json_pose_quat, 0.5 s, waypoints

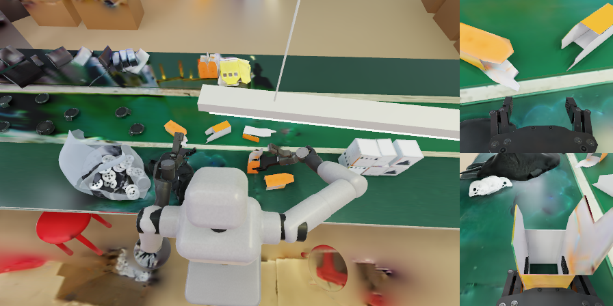R 393 -145 62, -1 91 -42, 100 1 0, 45. L 466 227 85, 80 -12 -58, -16 -99 -1, 72. Camera -158 -42 1140, 49 3 -87, 5 -100 0
{"right": {"position": [0.393, -0.145, 0.062], "rotation": [0.384, -0.593, -0.597, -0.380], "gripper": 0.045}, "left": {"position": [0.466, 0.227, 0.085], "rotation": [0.033, 0.886, -0.070, 0.457], "gripper": 0.072}}

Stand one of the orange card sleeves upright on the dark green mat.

{"right": {"position": [0.392, -0.144, 0.060], "rotation": [0.385, -0.591, -0.599, -0.378], "gripper": 0.072}}
